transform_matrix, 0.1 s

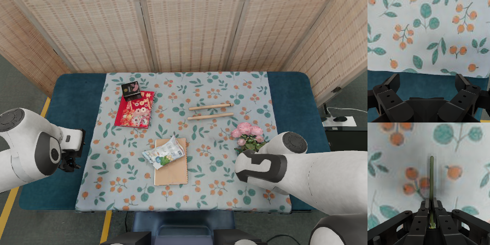R 351 -334 33, -1 1 -100, 1 100 1, 4. L 391 383 152, 0 0 -100, -100 0 0, 85. Camera 194 -26 878, 41 0 -91, -3 -100 -1
right matrix: -1.000 0.005 -0.007 0.351 0.005 1.000 0.014 -0.334 0.007 0.014 -1.000 0.033; gripper: 0.004
left matrix: 0.005 -1.000 -0.003 0.391 -1.000 -0.005 0.002 0.383 -0.002 0.003 -1.000 0.152; gripper: 0.085

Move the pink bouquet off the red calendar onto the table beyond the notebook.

right matrix: -1.000 0.008 0.004 0.358 0.008 1.000 0.007 -0.337 -0.003 0.007 -1.000 0.025; gripper: 0.000
left matrix: 0.006 -1.000 -0.003 0.391 -1.000 -0.006 0.002 0.383 -0.002 0.003 -1.000 0.152
